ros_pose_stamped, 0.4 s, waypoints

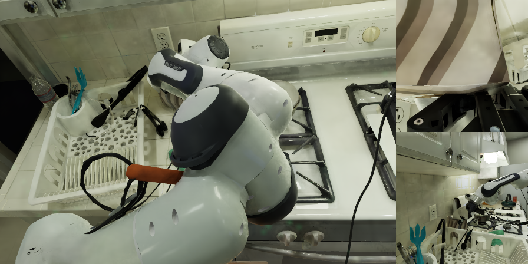R 691 -37 119, 40 61 -69, -83 56 0, 13. Camera -49 -270 772, 62 13 -78, 2 -99 -15
pose: {position: {x: 0.6909, y: -0.0371, z: 0.1188}, orientation: {x: -0.432, y: 0.810, z: 0.187, w: 0.350}}
gripper: {position: 0.0131}

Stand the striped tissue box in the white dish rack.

pose: {position: {x: 0.5735, y: -0.0769, z: 0.2213}, orientation: {x: -0.446, y: 0.793, z: 0.206, w: 0.361}}
gripper: {position: 0.0000}
